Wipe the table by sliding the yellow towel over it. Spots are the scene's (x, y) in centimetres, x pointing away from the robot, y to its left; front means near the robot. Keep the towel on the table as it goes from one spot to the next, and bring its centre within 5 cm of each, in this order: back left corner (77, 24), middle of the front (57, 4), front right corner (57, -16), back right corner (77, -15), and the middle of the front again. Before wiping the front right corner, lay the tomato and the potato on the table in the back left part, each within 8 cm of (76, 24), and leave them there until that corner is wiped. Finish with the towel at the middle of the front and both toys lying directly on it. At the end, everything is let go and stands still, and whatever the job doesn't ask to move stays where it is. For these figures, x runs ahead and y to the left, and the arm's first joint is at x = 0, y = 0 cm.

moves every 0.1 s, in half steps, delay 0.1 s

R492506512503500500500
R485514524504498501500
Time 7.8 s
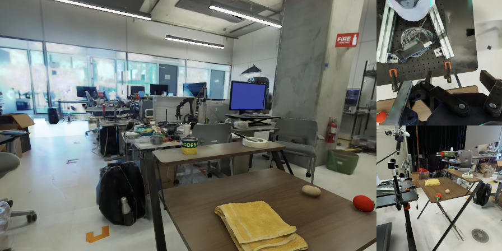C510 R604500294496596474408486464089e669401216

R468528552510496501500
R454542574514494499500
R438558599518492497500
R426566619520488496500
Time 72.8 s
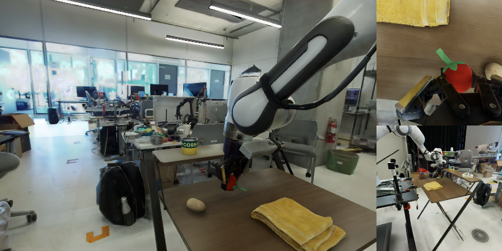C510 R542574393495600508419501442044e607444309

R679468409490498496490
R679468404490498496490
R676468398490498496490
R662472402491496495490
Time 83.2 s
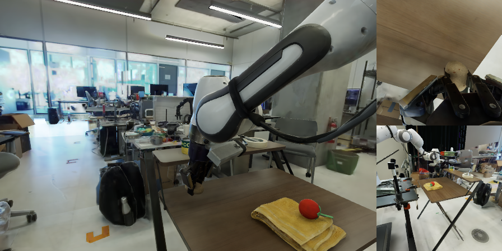C510 R508574385489599512435502424030e595459305

R521486479
R519484482
R517482483
R516484482
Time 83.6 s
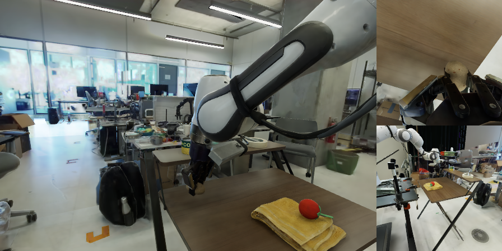C510 R509572385490599512435502424030e595457305

R516494479
R514510475
R511522475
R507524482
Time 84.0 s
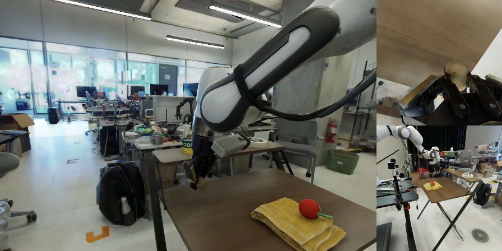C510 R511569384489599511434501425030e596453304

R502518491
R499508502
R495500506
R493500508
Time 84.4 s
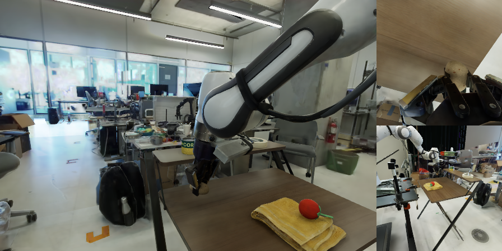C510 R512572382489599510434501425030e597453304

R493500508
R495500506
R495500506
R495500506
R496502505
R497504503
R499506502
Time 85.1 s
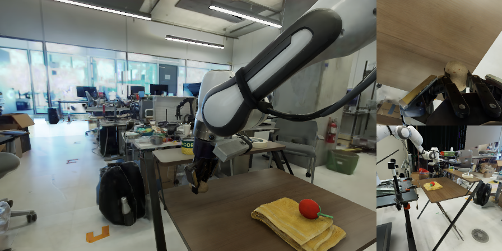C510 R511571383489599510434501425030e597453304

R500506500
R500504500
hold
hold
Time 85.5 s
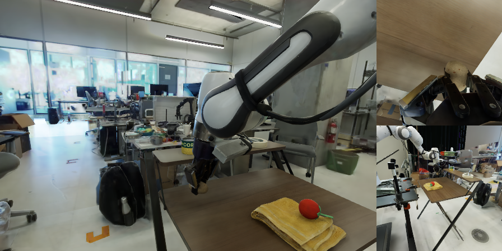C510 R511572383489599510434501425030e596454305

hold
hold
hold
hold
R519498493500500497490
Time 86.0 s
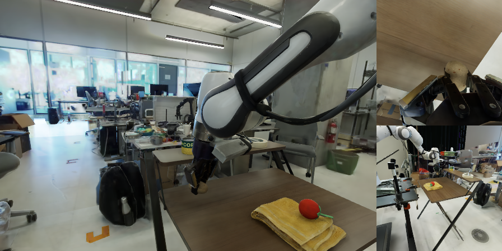C510 R511572383489599510434501425030e597454305

R538498490497502497490
R579496482495508496490
R620492472492512493490
R657484462492516493490
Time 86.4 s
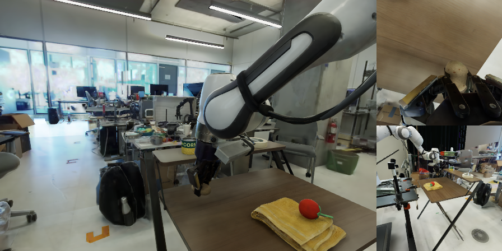C510 R517574382491599508432500427030e599450305

R681476453492520493490
R696470445494522492490
R701468436494522492490
R694468432492522493490
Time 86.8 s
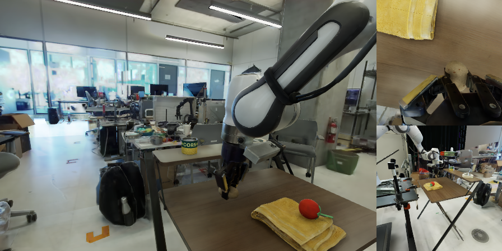C510 R541573380497600504425500434030e606439306

R684470432492520493490
R656482439495516496490
R631494447497514497490
R589516458500508500490
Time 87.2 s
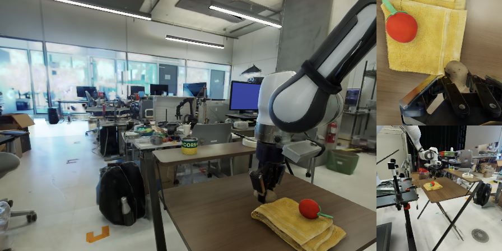C510 R564572374501600499419500441030e614429304

R557532468
R531538477
R519538484
R512536492
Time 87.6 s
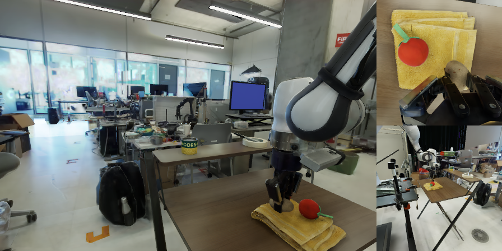C510 R570577370501600498418500443030e615428305

R511532494
R510522498
R508510499
R509504502504498501526
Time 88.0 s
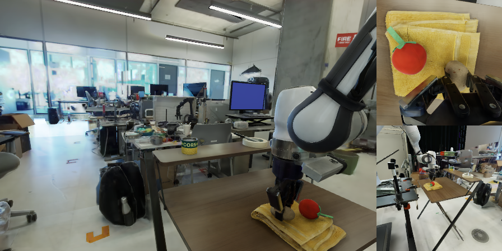C510 R570582369501600498418500443030e615430306

R507500504504498501526
R507498504504498501526
R507498504504498501519
R507500501504498501510
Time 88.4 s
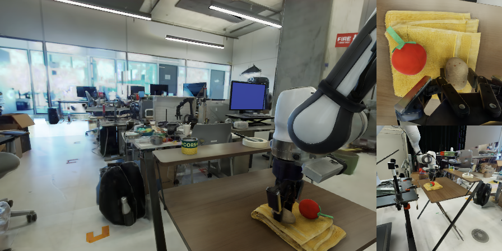C510 R570581370501600498418500443055e615430306

R507500498
R505500494
R501498493
R500496494
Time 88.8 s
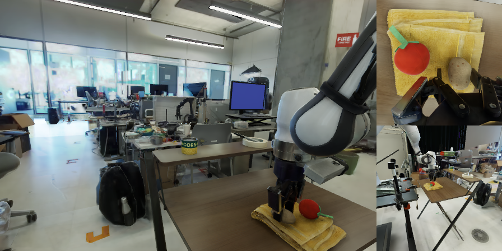C510 R571582370501600500418500442057e614430306

R500496497
R501494498
R501494498
R501494498
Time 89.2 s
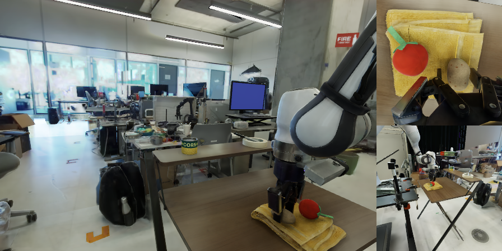C510 R571582369501600500418500442056e614430306

R501496498
hold
hold
hold
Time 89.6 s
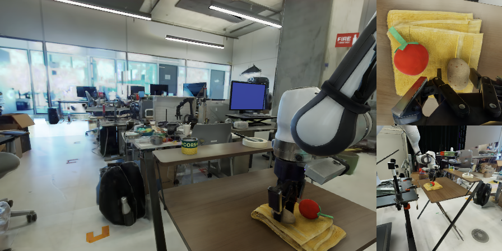C510 R571581369501600500418500442056e614430306

hold
hold
hold
hold
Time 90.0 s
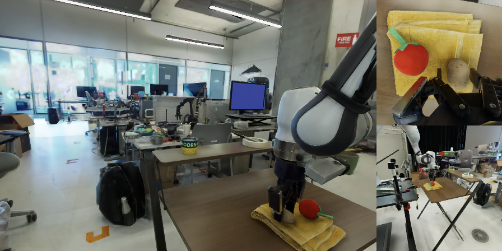C510 R571581369501600500418500442056e614429305

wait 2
R500478500
R500456500
R501418498500500500507
R505388491497500500507
R509380484496500499524
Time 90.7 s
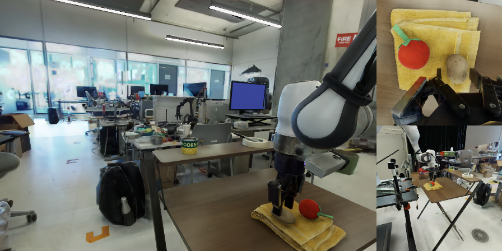C510 R570574371500600501418501442064e616425303

R512382476496500499518
R512408474496500499524
R511434472496500499514
R508464475496500499506
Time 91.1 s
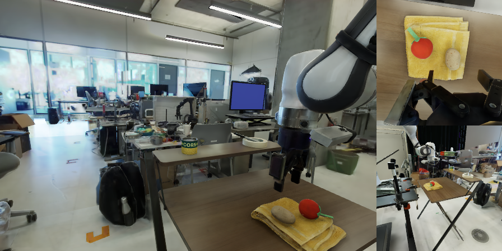C510 R571558369500600501418500443090e620416296

R506486481
R503496487
R501500490
R498500493
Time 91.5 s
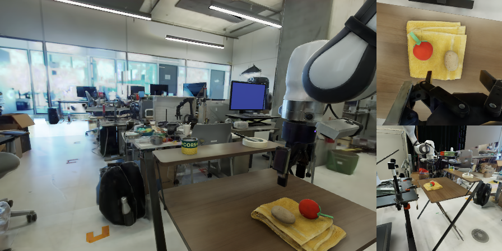C510 R572557368500600501418500443089e622413294

R500498494
R498498496
hold
hold
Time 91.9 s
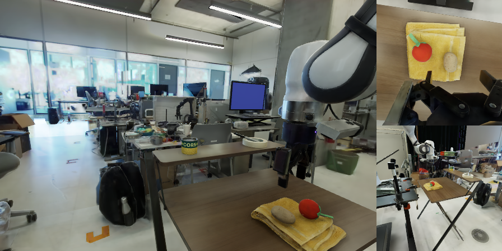C510 R572557367500600500418500443089e622413294

hold
R502500504
R500500506
hold
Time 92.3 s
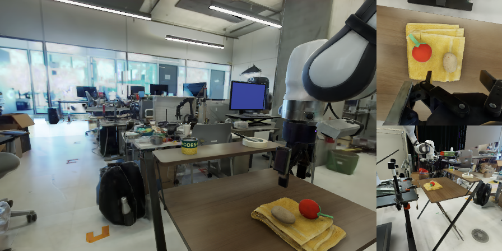C510 R572556367500600499418500443089e622413294

hold
hold
hold
hold
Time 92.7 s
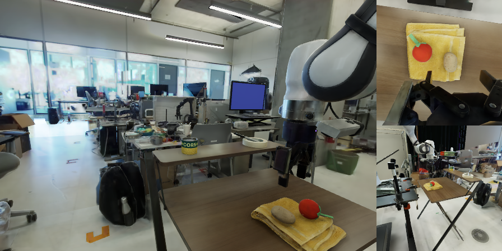C510 R572556367500600499418500443089e622413294

hold
hold
hold
hold
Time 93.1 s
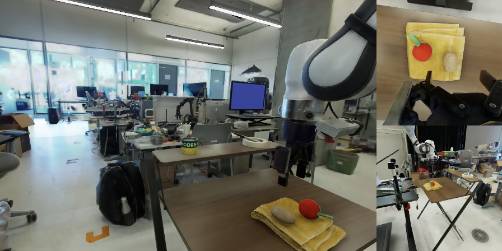C510 R572556367500600499418500443089e622413294

hold
hold
hold
hold
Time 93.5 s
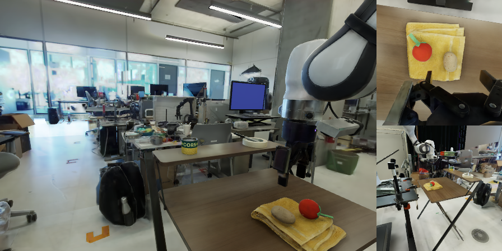C510 R572556367500600499418500443089e622413294

done
